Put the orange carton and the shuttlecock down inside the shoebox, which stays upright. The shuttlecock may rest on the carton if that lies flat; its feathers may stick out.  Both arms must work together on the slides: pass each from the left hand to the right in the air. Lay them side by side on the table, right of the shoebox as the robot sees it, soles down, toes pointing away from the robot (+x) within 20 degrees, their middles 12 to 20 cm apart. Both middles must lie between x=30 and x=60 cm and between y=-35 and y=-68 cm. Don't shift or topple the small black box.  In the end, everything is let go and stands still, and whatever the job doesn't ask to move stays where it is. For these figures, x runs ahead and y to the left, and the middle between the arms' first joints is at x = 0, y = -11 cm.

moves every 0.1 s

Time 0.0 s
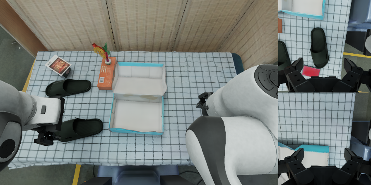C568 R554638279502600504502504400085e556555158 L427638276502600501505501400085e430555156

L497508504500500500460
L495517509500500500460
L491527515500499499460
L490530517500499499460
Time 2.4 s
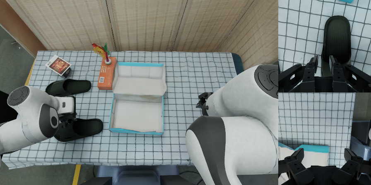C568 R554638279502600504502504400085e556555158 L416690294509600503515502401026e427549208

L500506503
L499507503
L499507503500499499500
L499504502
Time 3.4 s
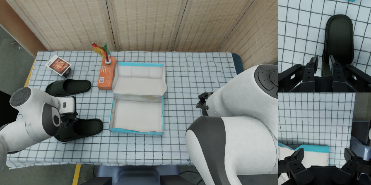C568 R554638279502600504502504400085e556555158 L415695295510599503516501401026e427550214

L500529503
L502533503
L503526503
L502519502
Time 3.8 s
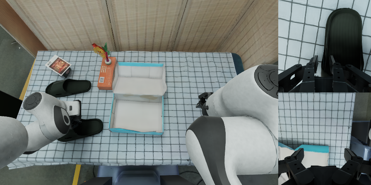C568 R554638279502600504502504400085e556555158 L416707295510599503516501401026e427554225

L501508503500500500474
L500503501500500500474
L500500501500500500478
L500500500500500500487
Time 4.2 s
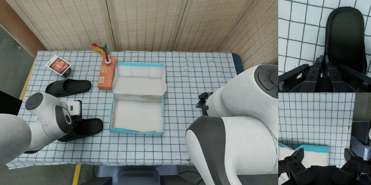C568 R554638279502600504502504400085e556555158 L416708296510599503516501401005e427555227

L500501500500500500495
hold
L500491500
L500481500
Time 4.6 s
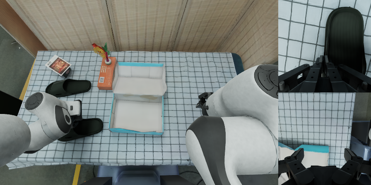C568 R554638279502600504502504400085e556555158 L416706296509600503516502401004e427554225

L505462504
L509451507
L510459507
L507474505
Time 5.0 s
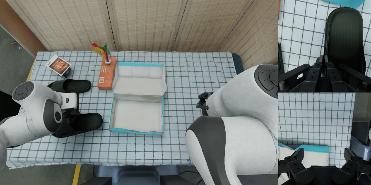C568 R554638279502600504502504400085e556555158 L419689299510599503516502401004e427549211

L502493502
L501498501
hold
hold
L503491504
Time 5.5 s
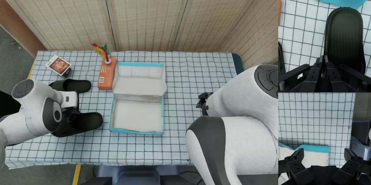C568 R554638279502600504502504400085e556555158 L420688299510599503516502401004e427549210

L506483509500499499497
L511474515
L514473516
L519476516499500499497
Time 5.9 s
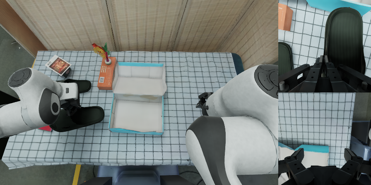C568 R554638279502600504502504400085e556555158 L423679305510599504516502401004e428548207

L522479516
R493503506500500500460 L525484515500500498497
R486506512500500500460 L528487515
R478510519500500501460 L530492513499499498497
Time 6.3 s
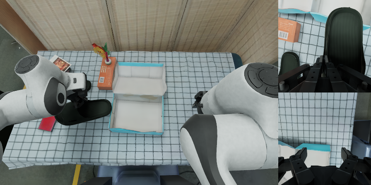C568 R551639281502600504502504400072e555554160 L433672311512599504516502401003e429548207

R476511522500500502460 L531494514
R476511523500499504463 L531496514500499498497
R476510522500498505472 L532498513
R477510523500498506482 L532499512
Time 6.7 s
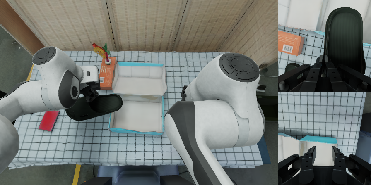C568 R539644291496600504503504400030e556550173 L448670318514599504518501402003e432550212

R477510523500498506491 L533499513500500498497
R477511524500498506500 L532499514
R477511523500498507500 L531499513499499498497
R477510523500498507500 L532499513
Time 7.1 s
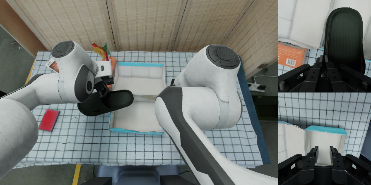C568 R529649300486599503506504400026e555547186 L461670323516599503518500402003e435551217

R477511522500498507500 L533498513500499498497
R476511522500498508500 L531498513
R477512520499498508500 L530498513
R480511518499498508500 L528498513500500499497
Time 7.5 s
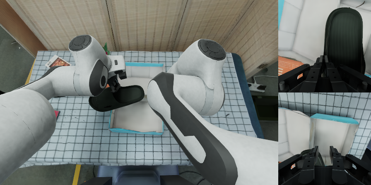C568 R519654308476597502508504400026e554547198 L474669329518598504519501402003e438554223

R480510516500497507500 L526498512
R482510512500497507500 L520498510499499499497
R484509510500498507500 L519498509
R486508509500498507500 L517498508
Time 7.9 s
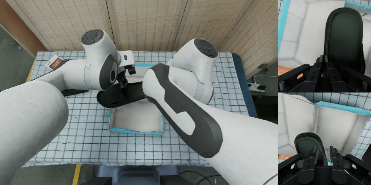C568 R512658312466594500511504401026e552548206 L482668333519598504519500402003e440556227

R487507508500498506500 L515498507500500499497
R492504504500499504500 L508499504
R494504504500500503500 L507499503
R494504503500499503500 L509499503
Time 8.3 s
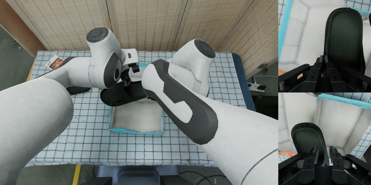C568 R508659313461592499512505401026e551548209 L486668335520598504519500402003e441557229

R493505503500499503500 L509499504
R494504504500499503500 L507499503
R495503503 L505499503
R495503502500499502500 L506499503
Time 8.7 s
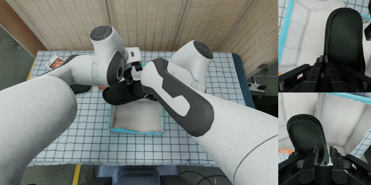C568 R506661314458591499513505401026e551549211 L489668336520598504519500402003e442558230

R494504502500499502500 L507499503
R494504503500500503500 L507500503
R497503503 L504499502
R499501502 L502499501
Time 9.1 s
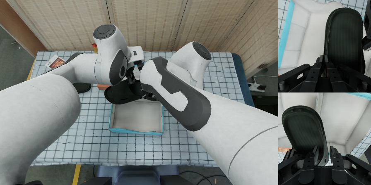C568 R504662315455589498513505401026e550549213 L491668337520598504519500402003e443558231

hold
hold
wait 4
R493504500499499499500
R487509500
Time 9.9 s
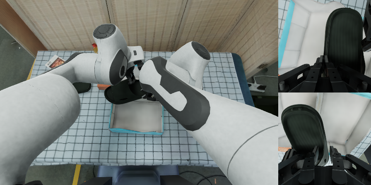C568 R503663314456590497514504401026e550549214 L491667337520598504519500402003e443558231

R483513500
R484513501
R486511500
R487510500
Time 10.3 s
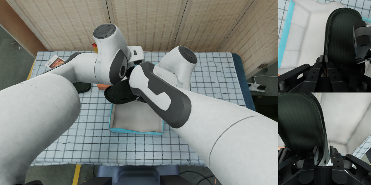C568 R497667314456590497515504401026e548550217 L491668337520598504519500402003e443558231

R492506500500500500474
R497502501500500500474
R500499501500500500477
R501500501500500500487
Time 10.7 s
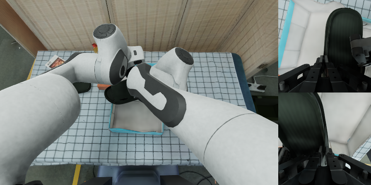C568 R495669314456590497515504401005e547551218 L491667337520598503519499402003e443558231

R500500500500500500494
R499499500500500500495
R499499499500500500495 L500501501500500500523
L500501501500500500523
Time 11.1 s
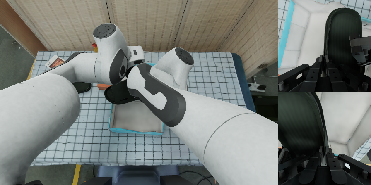C568 R495669314456590497514504401005e547551218 L491667337520598504519500402006e443558231

L500501500500500500520
R500498501 L501501499500500500512
R501498502 L499492497
L496481499
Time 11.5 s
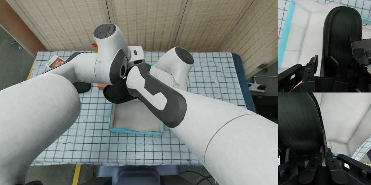C568 R495668314456590497515504401002e547551218 L491667337520598504519500402026e443558231

R501503499 L492468499
L491464498
R509500504500503500498 L488467498
R518499506499507500498 L484471498
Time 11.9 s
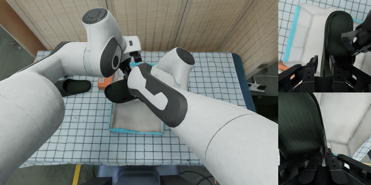C568 R496669314456590498513504401002e547551218 L488654337520598504519500402026e440555225

R528497508499510500498 L474480498499501501500
R530495507498511501498 L468488499
R530495507498513501498 L466497499
R531496507498514501498 L467501498500501500500
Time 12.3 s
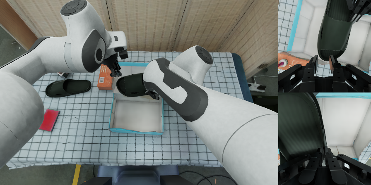C568 R510667319456590504493500400002e550550217 L474649337519598503519499402026e437553222

R531496506498515501498 L468503496500502501500
R530495506498516502498 L468504498
R530496506498516502498 L468507498
R530497507498517502498 L468509499500501501500
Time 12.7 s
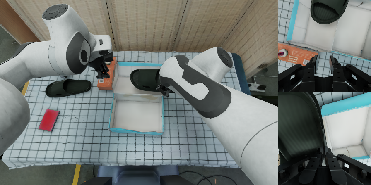C568 R523666323456589512468496405002e553550215 L460652336518598502517499401026e434552221

R530498506498518502498 L469509498
R530498506499518502498 L469509499500502501500
R530500505499517503498 L469510499
R529501505499518503498 L469511499499501501500
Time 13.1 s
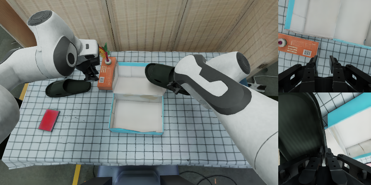C568 R535665326457588520447493416002e554549214 L448656335517599502515499401026e432553221

R530504505499518503498 L470512499
R529506504499518502498 L471513500500501501500
R526511503499518503498 L470514500500502501500
R525516503499518503498 L471514500
